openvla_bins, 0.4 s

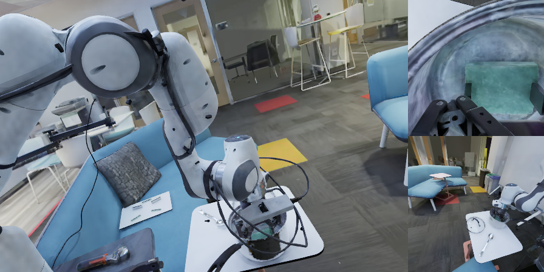R 178 318 773, 26 91 33, -94 32 -12, 69. Camera 609, -29 -90 -33

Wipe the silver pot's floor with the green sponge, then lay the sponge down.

125 124 140 127 128 128 83
